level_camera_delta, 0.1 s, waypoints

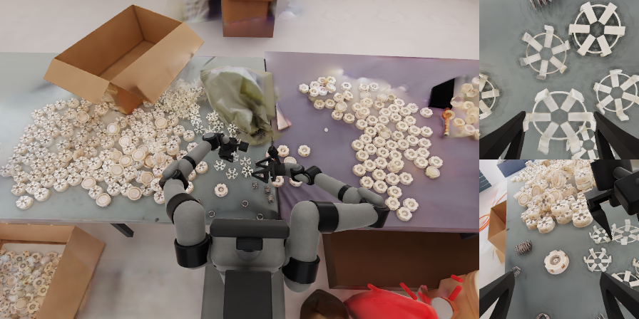R 75 1053 594, -93 32 18, 30 39 87, 77. L -32 1164 735, 31 95 -3, -25 5 -97, 59. Camera 1233, 0 85 52, 100 0 0

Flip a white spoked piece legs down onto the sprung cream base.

R492493508494504525501 L490480482501499475495
